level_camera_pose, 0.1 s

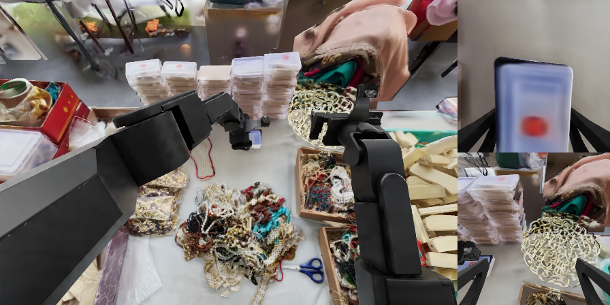R 257 396 335, 0 42 91, 100 0 1, 99. L 54 625 416, 34 94 11, 4 10 -99, 72. Base. Camera 648, -1 87 50, 100 1 0
R564599334500542591600500501099 L513656354534594511504510401072 B500500500

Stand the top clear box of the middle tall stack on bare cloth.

L514656354534594511504510401031
